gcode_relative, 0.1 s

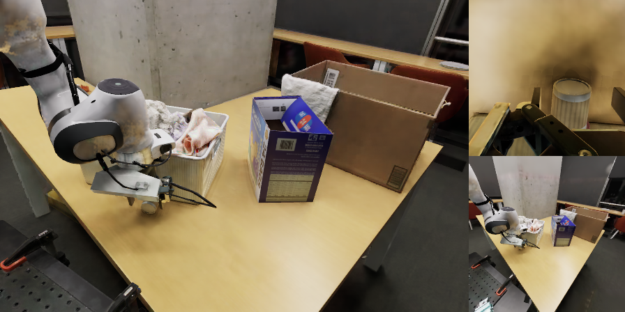R 553 45 31, 16 9 -98, -46 89 1, 76. Camera 166 -428 543, 74 43 -52, 53 -85 6

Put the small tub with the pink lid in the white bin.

G91 G1 X0.0 Y0.0 Z0.0 A0.0 B0.0 C0.0 S75.8
